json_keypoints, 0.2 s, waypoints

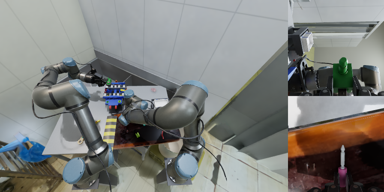R 403 31 22, -12 0 -99, -5 -100 1, 13. L 583 209 315, -25 -97 0, 1 -1 100, 32. Camera -92 -51 951, 63 -4 -77, -4 -100 2
{"right": {"points": [417.1, 30.7, 141.2, 403.6, 47.1, 22.0, 401.9, 14.6, 22.2]}, "left": {"points": [613.4, 324.7, 315.1, 583.3, 208.4, 340.4, 582.9, 208.7, 288.9]}}

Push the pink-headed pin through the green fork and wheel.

{"right": {"points": [417.6, 31.5, 172.4, 404.4, 42.1, 53.2, 403.2, 22.2, 53.2]}, "left": {"points": [613.7, 325.1, 314.4, 583.7, 208.9, 324.1, 583.5, 209.0, 304.1]}}
